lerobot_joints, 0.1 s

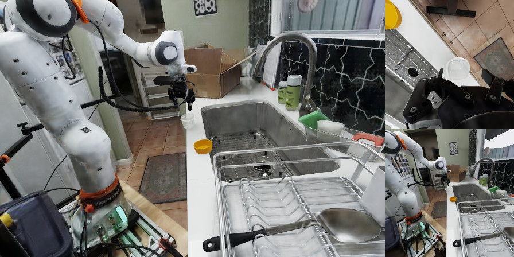R joints -1 -11 6 -134 0 123 3, 470 44 347, -1 -3 -100, -5 100 -3, 88. Camera -129 -634 676, 62 65 -44, 67 -73 -13
{"j1.pos": -0.9, "j2.pos": -11.5, "j3.pos": 6.5, "j4.pos": -133.8, "j5.pos": 0.0, "j6.pos": 122.7, "j7.pos": 2.5, "grip.pos": 100}

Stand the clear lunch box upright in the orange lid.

{"j1.pos": -1.1, "j2.pos": -8.9, "j3.pos": 5.7, "j4.pos": -131.8, "j5.pos": 1.4, "j6.pos": 123.3, "j7.pos": 0.4, "grip.pos": 100}
